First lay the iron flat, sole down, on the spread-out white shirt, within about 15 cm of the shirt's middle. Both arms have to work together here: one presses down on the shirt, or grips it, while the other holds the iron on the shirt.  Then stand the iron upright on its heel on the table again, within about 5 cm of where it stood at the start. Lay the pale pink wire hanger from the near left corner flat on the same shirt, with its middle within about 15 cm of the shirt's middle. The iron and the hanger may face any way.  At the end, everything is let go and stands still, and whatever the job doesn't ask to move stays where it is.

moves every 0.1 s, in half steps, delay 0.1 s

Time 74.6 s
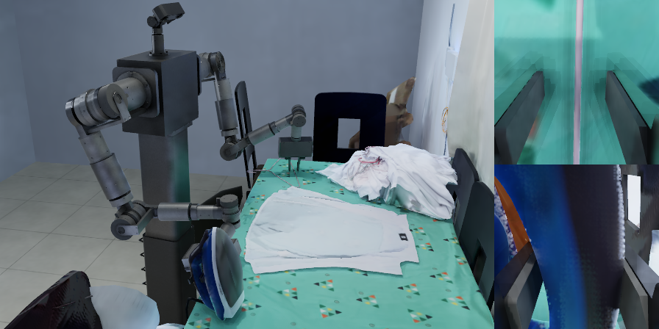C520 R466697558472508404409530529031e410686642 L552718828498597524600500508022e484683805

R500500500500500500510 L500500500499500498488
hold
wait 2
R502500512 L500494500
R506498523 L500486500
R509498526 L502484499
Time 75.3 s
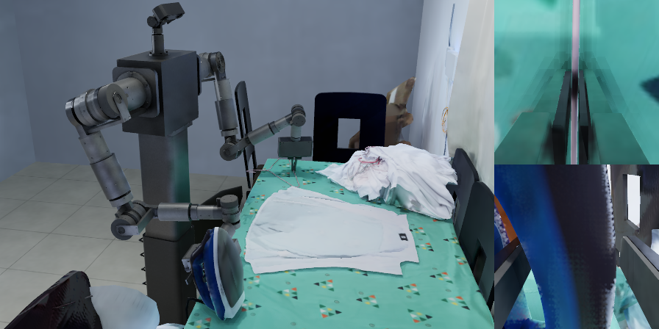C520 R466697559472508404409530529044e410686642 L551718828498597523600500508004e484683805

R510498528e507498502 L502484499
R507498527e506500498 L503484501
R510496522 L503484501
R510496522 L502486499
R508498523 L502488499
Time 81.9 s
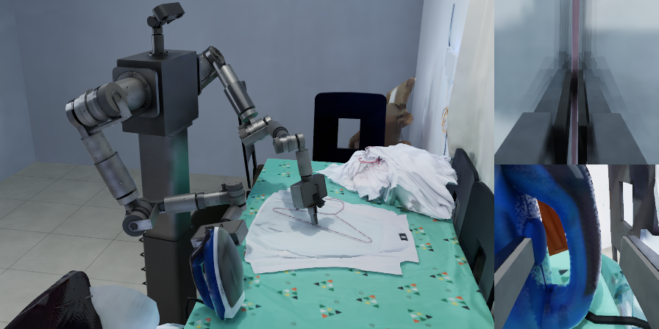C520 R471689575472508404409530529044e414685645 L561715682519597484435501424009e518648769

L500502500500500500509
hold
hold
hold
L500488500500500500512
L500476500500500500512
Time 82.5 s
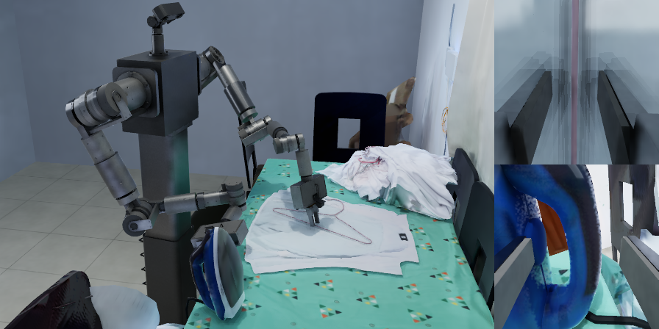C520 R471689575472508404409530529044e414685645 L560715683519597484435501424033e518648769

L499470498
L501470497
L502482499
L502482499500500500528
L500474500500500500528
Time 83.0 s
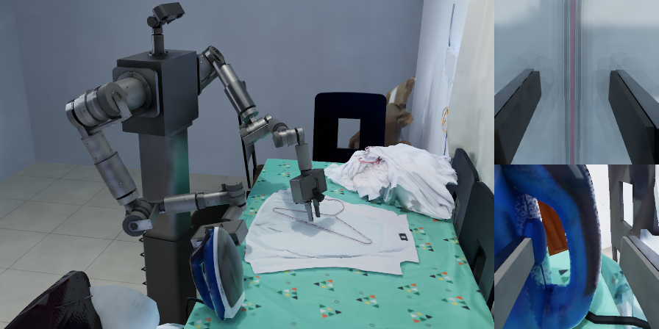C520 R471689575472508404409530529044e414685645 L560709682519597485435501424055e519646768

L502470499500500500509
L502472499
L501470497
L501470497
L501470497
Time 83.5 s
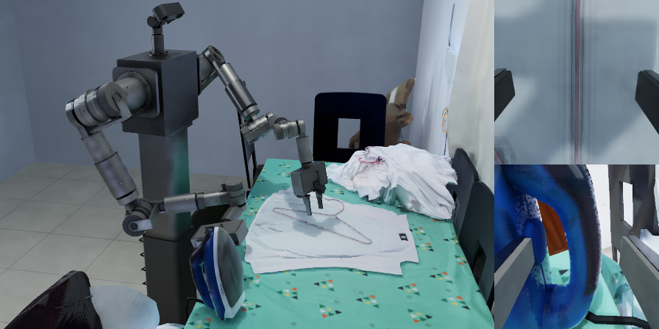C520 R471689575472508404409530529044e414685645 L561702683519597485435501424063e521644768

L499476498
L501488497
L502498499
hold
hold
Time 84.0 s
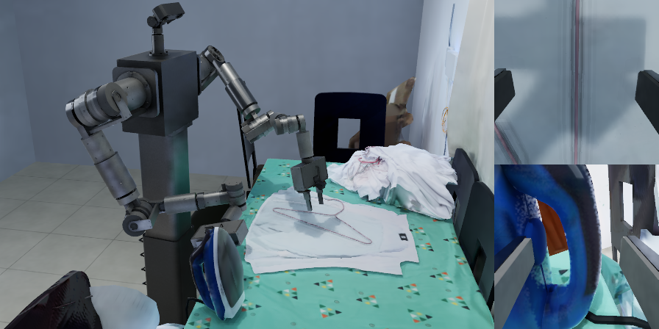C520 R471689575472508404409530529044e414685645 L561698683519597485435501424063e521642768

hold
hold
hold
hold
hold
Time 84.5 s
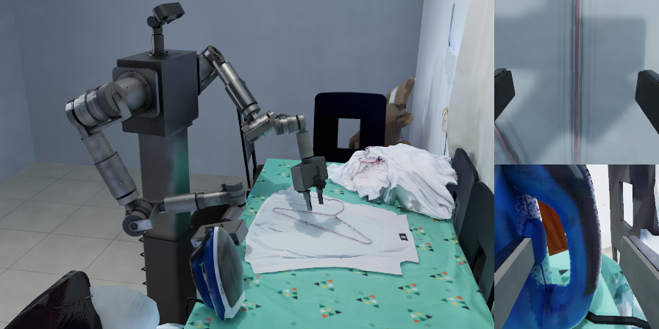C520 R471689575472508404409530529044e414685645 L561698683519597485435501424063e521642768

hold
hold
hold
hold
hold
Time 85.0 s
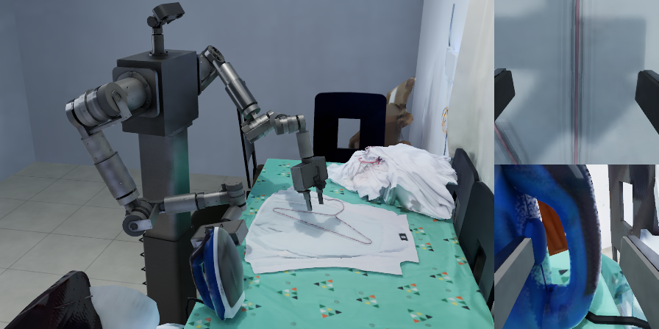C520 R471689575472508404409530529044e414685645 L561698683519597485435501424063e521642768

done
